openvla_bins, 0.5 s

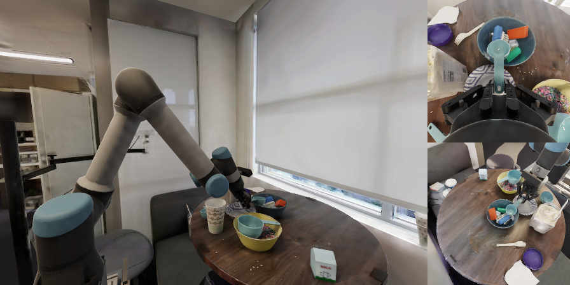R 150 292 782, 42 86 28, 52 3 -86, 20. Camera 430, -1 -100 -9

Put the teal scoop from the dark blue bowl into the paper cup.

118 72 106 79 85 143 0
